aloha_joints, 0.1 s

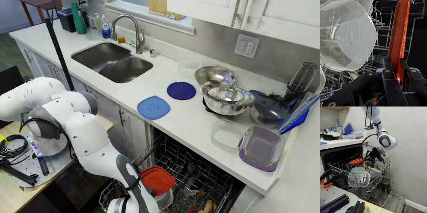R joints 3 61 -14 -86 65 100 -61, 581 111 -162, -22 81 -55, -14 53 84, 15. Camera 838 -208 776, -42 61 -67, 83 56 0
[0.058, 1.062, -0.237, -1.506, 1.133, 1.742, -1.070, 0.17]

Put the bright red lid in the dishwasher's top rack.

[0.051, 1.164, -0.223, -1.413, 1.149, 1.763, -1.073, 0.00]
